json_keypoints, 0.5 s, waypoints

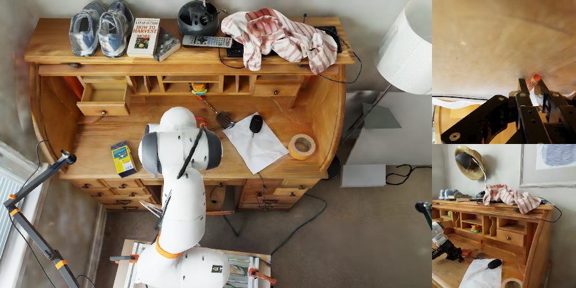R 590 -6 15, 29 -74 -61, 92 38 -2, 16. Camera -31 -91 1218, 45 5 -89, 11 -99 0
{"arm": {"points": [554.9, 82.7, 88.4, 573.1, -12.5, 15.4, 606.2, 1.1, 14.6]}}

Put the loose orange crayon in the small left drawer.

{"arm": {"points": [555.8, 81.8, 85.1, 585.0, -9.1, 11.7, 603.3, -1.1, 11.8]}}
